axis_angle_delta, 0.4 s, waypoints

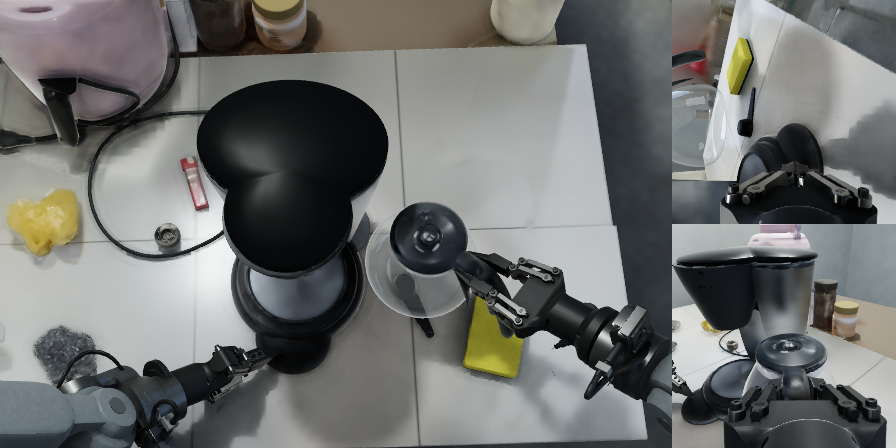R 454 -170 179, 60 70 -38, 76 -65 0, 29. L 386 78 27, 40 -74 -54, -34 42 -84, 0. Camera 121 4 1244, 35 -1 -94, -3 -100 0

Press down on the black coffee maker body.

right position: -6.4 4.7 -0.2; rotation: 0.02 0.00 1.00 11.3; gripper: 0.0
left position: 0.0 0.0 0.0
